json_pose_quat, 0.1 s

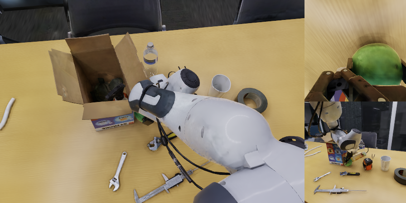R 637 231 35, 12 39 -91, -94 34 2, 73. Camera 259 229 866, 46 -3 -89, -7 -100 0
{"arm": {"position": [0.637, 0.231, 0.035], "rotation": [0.163, -0.561, 0.802, 0.129], "gripper": 0.073}}

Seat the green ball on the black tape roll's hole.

{"arm": {"rotation": [0.163, -0.560, 0.802, 0.130], "gripper": 0.033}}
